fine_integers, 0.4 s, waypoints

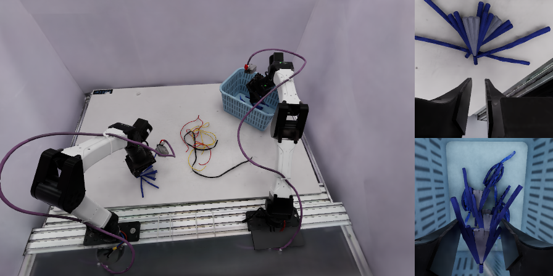R 548 -329 117, 42 44 -79, 74 -68 1, 51. L 222 224 61, -2 0 -100, -89 -45 2, 20. Camera -186 -46 864, 57 -4 -82, -8 -100 -1
54821,-32947,11655,-25212,-11171,-8737,5146,22175,22359,6099,26626,-16424,-186,2017

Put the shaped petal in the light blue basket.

54307,-32931,9429,-25454,-11282,-7780,4524,22066,23363,4984,26846,-16317,-240,2068
